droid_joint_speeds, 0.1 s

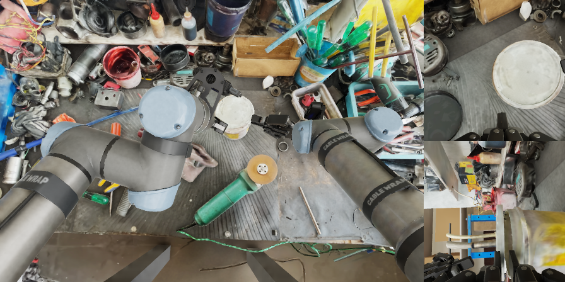R joints -84 -121 -108 -142 205 -100, 551 -135 120, 32 94 -9, -4 -8 -100, 13. L joints -105 -99 -111 -39 85 13, 533 -2 176, 31 -17 -93, -49 -87 0, 0. Camera 305 -19 793, 26 1 -97, 3 -100 0

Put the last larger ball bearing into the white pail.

[0.00, -0.05, -0.01, 0.05, 0.00, -0.02, 1.00, 0.00, 0.00, 0.00, 0.00, 0.00, 0.00, 1.00]
